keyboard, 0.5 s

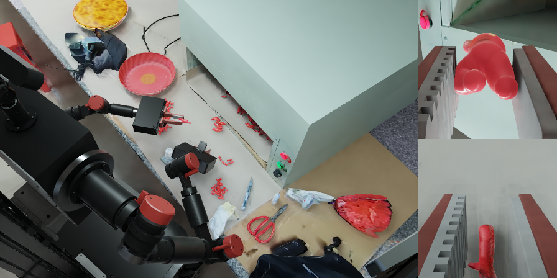R -8 1218 717, 36 67 65, 87 1 -50, 14. L -106 1093 777, 98 3 -18, 18 0 98, 18. Camera 1248, 0 84 54, 100 0 0

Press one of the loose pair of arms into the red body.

R> d1 f2 w1 x1 L> x6
